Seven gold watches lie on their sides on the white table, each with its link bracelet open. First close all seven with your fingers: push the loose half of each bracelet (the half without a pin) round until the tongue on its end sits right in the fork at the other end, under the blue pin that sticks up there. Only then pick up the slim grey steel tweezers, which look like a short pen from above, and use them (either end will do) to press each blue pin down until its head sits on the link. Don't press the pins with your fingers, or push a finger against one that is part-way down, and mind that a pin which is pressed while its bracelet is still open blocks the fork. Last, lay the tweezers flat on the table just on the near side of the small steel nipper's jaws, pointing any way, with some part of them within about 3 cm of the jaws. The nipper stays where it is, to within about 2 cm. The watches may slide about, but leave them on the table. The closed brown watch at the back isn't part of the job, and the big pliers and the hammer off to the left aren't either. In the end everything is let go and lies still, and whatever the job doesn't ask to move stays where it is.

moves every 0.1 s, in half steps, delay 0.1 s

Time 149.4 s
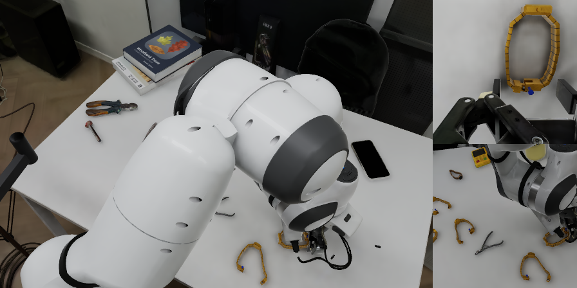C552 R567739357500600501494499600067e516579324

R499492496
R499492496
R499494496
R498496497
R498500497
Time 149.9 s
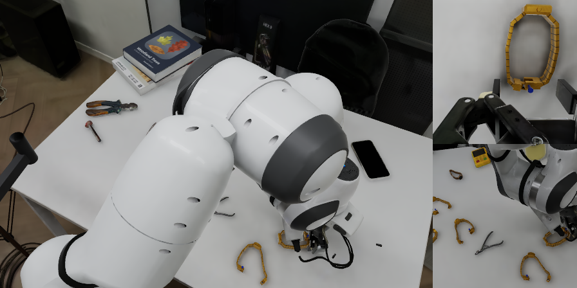C552 R567738357500600500493500600067e516579324

R495500496
R496500498
hold
hold
R500498500499500498488
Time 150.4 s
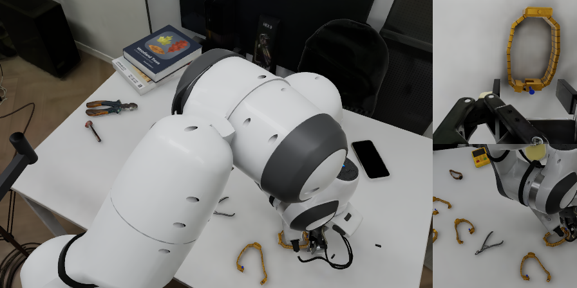C552 R566738357500600500494500600067e515578324

R502498499499500498488
R500500500499500498477
R501500502500500500486
R501502502500500500488
R502502499
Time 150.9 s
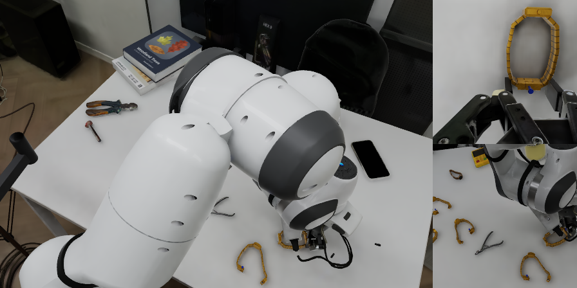C552 R566738357500600499494501600044e515578324

hold
hold
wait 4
R501500502500500500524
R501500502500500500524
R501500502500500500521
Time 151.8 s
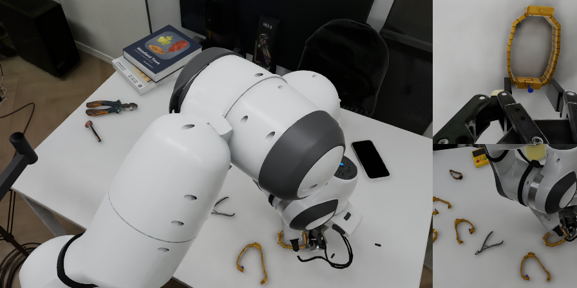C552 R566738357500600499494501600051e515578324

R501500502500500500511
hold
hold
hold
R501478502500500500522
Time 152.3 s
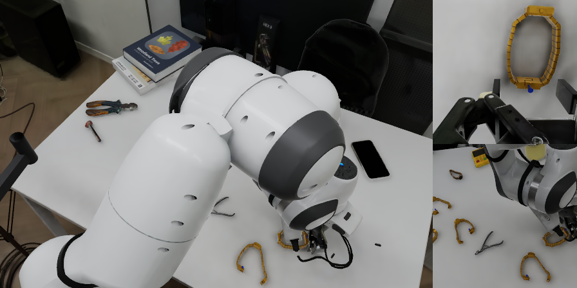C552 R566738357500600499494501600067e515578324

R501456502500500500522
R491440494500484500519
R476430485500468500509
R454440470499456503500
R441454458499450503500
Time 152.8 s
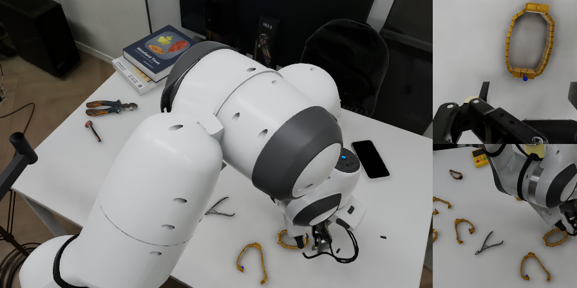C552 R566732357501600500486501599089e513574322

R432470452499448503500
R430480453501446502500
R432486456503446501500
R434488458504446499500
R435488459504446499500
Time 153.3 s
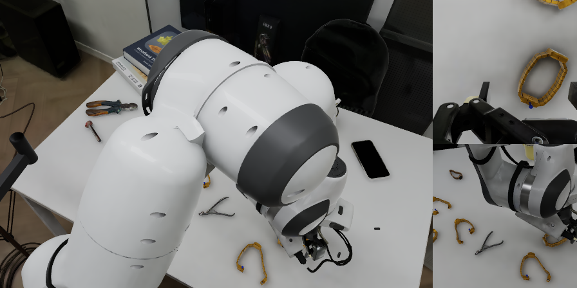C552 R556729349500600498456502590089e509567317

R437486460504444499500
R439486462504444499500
R439484462504444499500
R441484462504446499500
R441484462504446499500
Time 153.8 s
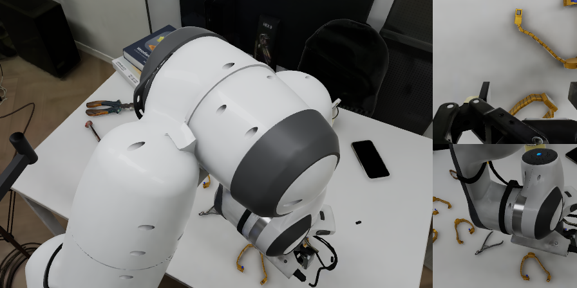C552 R544729342500600498428501570089e508564313

R442486464504446499500
R444486463504446499500
R462486472504460499500
R469488475505462497500
R476490478505462497500
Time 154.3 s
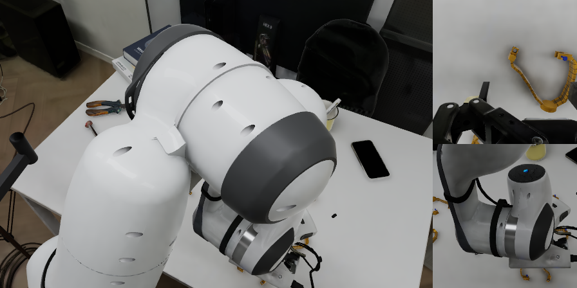C552 R533729335498600498411499545089e507562310

R481492482505466497500
R483496485503464498500
R489500491502464496500
R493502493502464496500
R495502496502474496500
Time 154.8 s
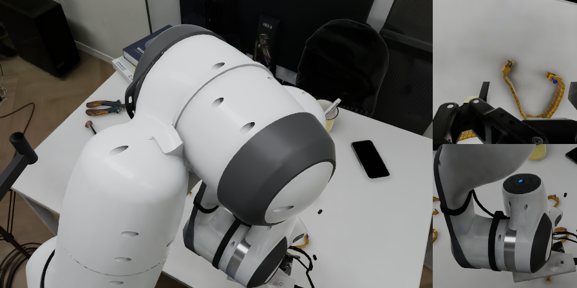C552 R529729331499600499403499526089e506562310

R497508499503474498500
R500514500503472498500
R502518499503470498500
R503520498503472498500
R504518502503480498500
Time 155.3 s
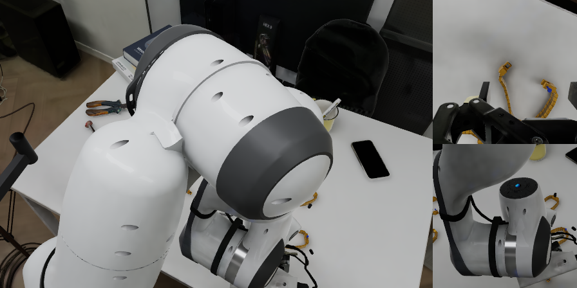C552 R527730330499600499401499511089e506562312

R507512503503488498500
R509508506503492498500
R511506505502494496500
R512506507502494496500
R511506505502494496500
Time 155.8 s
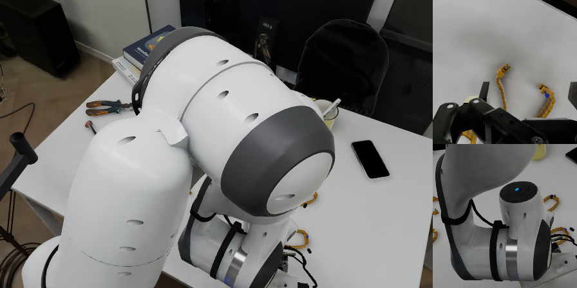C552 R527731330499600499400499506089e507564313

R508506504
R507506503
R507504503
R506502501
hold
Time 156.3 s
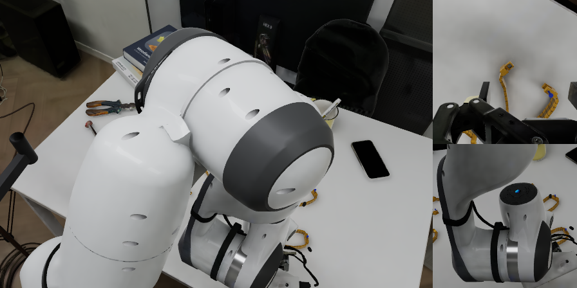C552 R528732331500600500400500503089e508565314

hold
hold
hold
hold
hold
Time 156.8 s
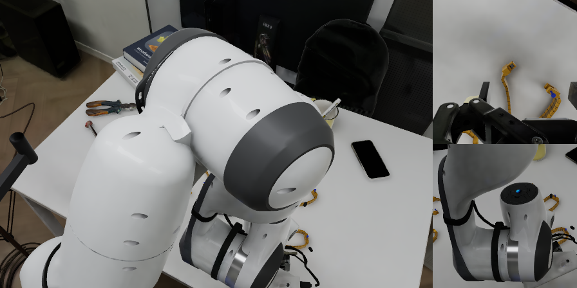C552 R528732331501600500400501503089e508565315

R496508501
R496520501
R496530501
R498538501
R502532499
R504526499
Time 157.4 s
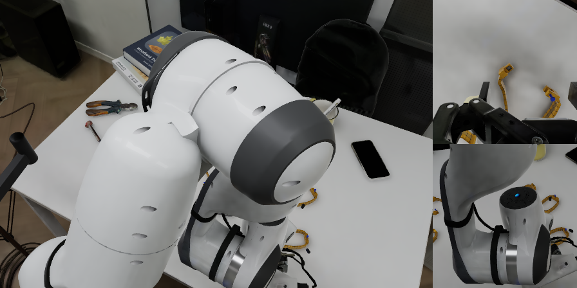C552 R527735331501600500400501503089e509567317

R504518499
R506512501
R504508502
R503508501
R501512502
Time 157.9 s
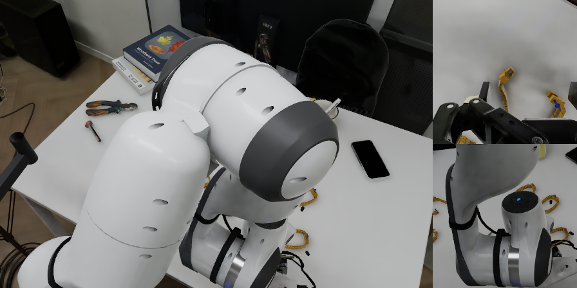C552 R528738331500600500400500503089e511571320

R500516500
R500518500
R503520501
R503516501
R503512501
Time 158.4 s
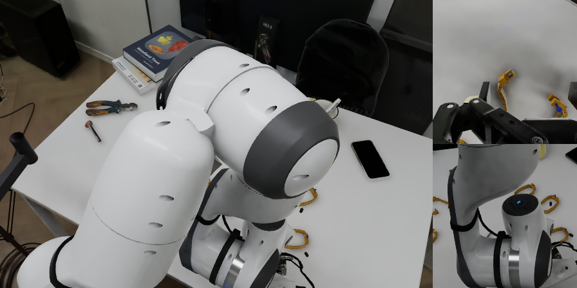C552 R527740331501600500400501503089e512572321

R503508501
R503504501
R493500500501512502500
R482498502501526502500
R472498504501540502500
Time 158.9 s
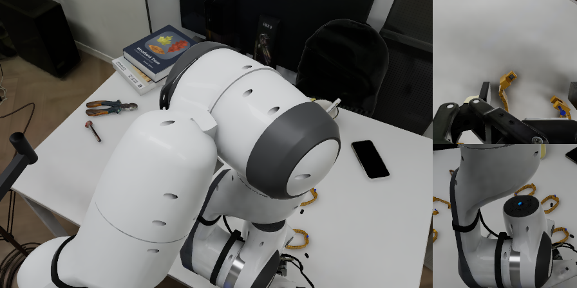C552 R528741331501600500400501505089e512574322

R461496509501546502500
R458494513501548502500
R459492515501548502500
R467492512501536502500
R472488512501534502492
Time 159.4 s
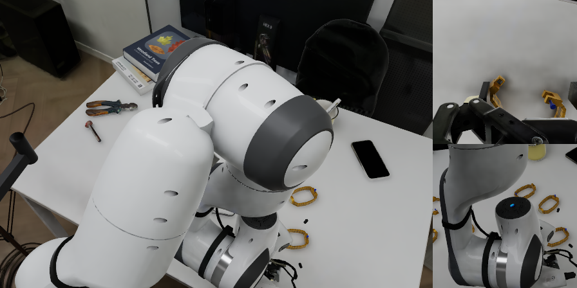C552 R524741332501600500405501530089e510574324

R474486512501534502492
R474484512502534503494
R477482513502538503493
R482480512501544502493
R485478510501534502484
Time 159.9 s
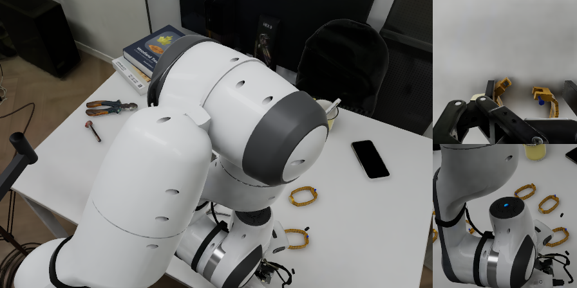C552 R522741334501600499413501549076e509574325

R488482508501522502490
R488484503501512504482
R489486502501510504491e493482486
R500500500500500500500
R500500500500500500508
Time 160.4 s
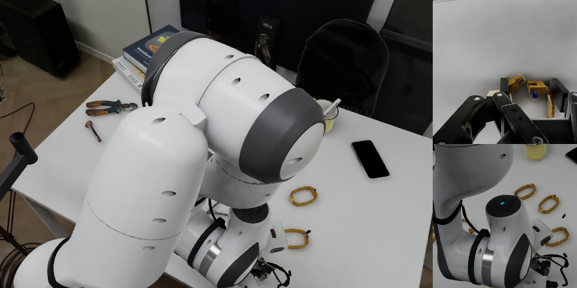C552 R521740335502600500417501556053e508572325

R500500500500498500507
R496500505501500502505
R494500506
R496500505
R495500503
R495476503501502502528
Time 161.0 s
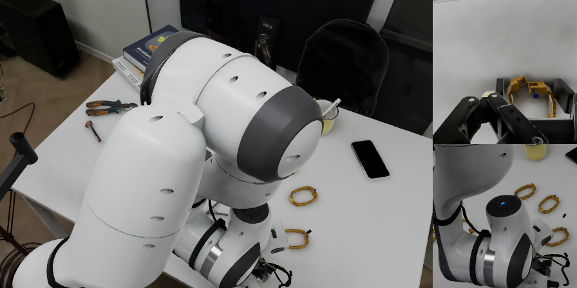C552 R522740334502600500417502555062e507572325

R497452502501502502528
R498448501500502500525
R496450498498502501515
R489448495498500504505
R484448494
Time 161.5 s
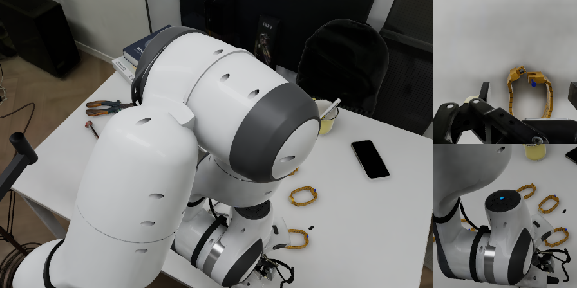C552 R523736336503600501417502555089e506569323

R482462495499500506500
R482476495500500507500
R484484494500500507500
R486494493499502506500
R488500493
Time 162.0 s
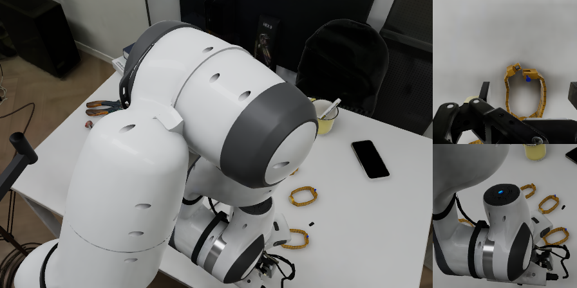C552 R522733336501600501416501555089e504565320

R486506497
R486506497
R486506497
R490504499
R491502501
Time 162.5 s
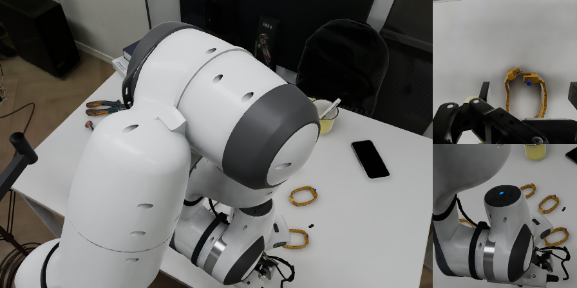C552 R521734335501600500416500555089e504566320

R492500503
R492500503
R492500503
R496500501
hold
hold
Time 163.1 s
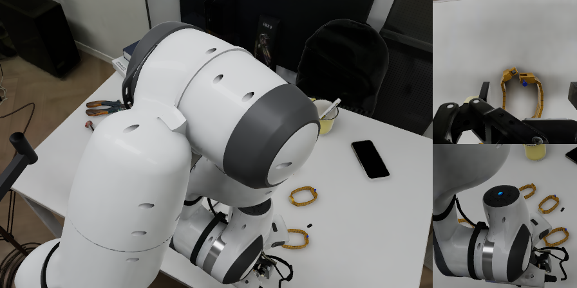C552 R520734336500600501417500555089e504566320

R499500496
hold
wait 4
R499506498
R501514497
R501520497
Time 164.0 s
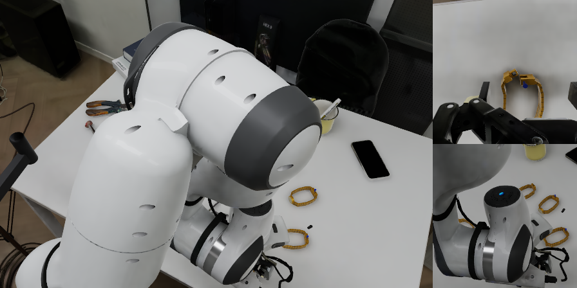C552 R520734335499600500417499556089e505566320

R502526499
R505524504
R509522506
R509516506
R510514508
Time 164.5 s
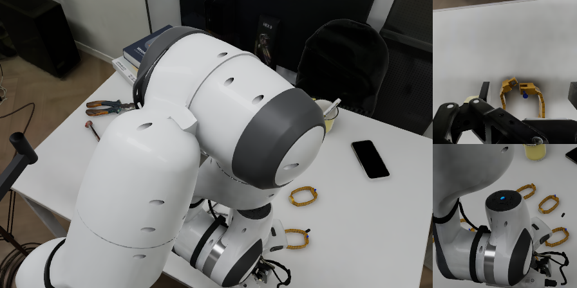C552 R519737334498600499417499556089e507568321

R510512508
R510510508
R509514506
R509518506
R509520506
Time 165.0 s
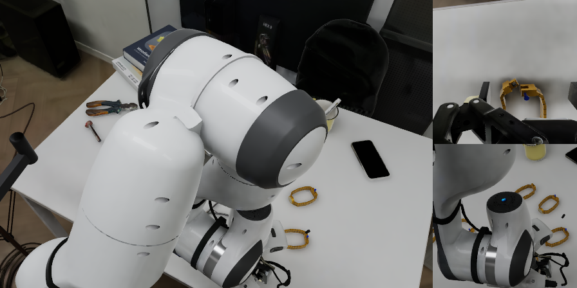C552 R519738334498600499417499556089e508570322

R509522506
R509518506
R509514506
R509510506
R510506508
